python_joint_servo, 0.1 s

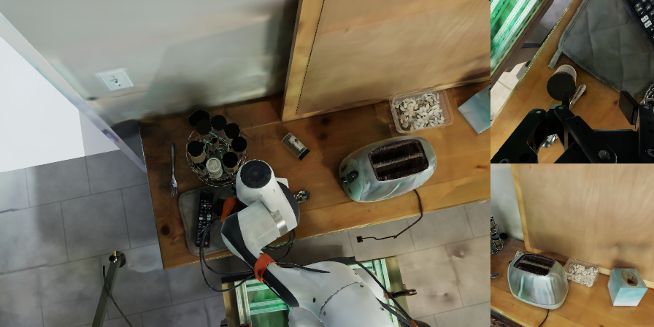R joints 22 -32 6 -157 8 119 73, 285 171 140, -9 2 -100, 75 66 -5, 62. Camera 121 218 1448, 22 -3 -97, -13 -99 0
arm.servo_j([0.390, -0.561, 0.111, -2.736, 0.136, 2.085, 1.280])
arm.gripper.move(0.062)

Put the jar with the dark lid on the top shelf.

arm.servo_j([0.407, -0.655, 0.027, -2.834, 0.203, 2.094, 1.177])
